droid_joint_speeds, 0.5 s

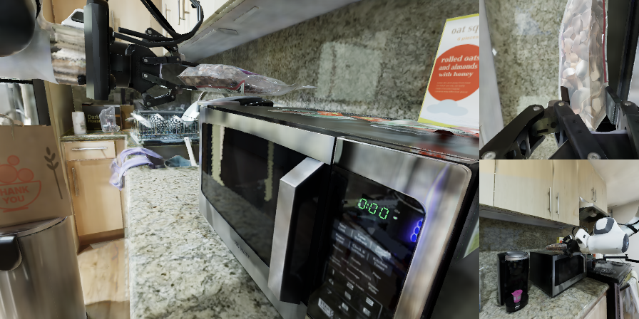R joints 10 -20 -10 -141 -145 146 59, 611 -48 350, 94 -32 -6, -6 2 -100, 38. Camera 319 -456 321, 71 65 -27, 69 -73 6

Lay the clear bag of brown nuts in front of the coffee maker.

[0.06, -0.01, 0.21, -0.03, 0.42, -0.12, -0.26, 1.00]
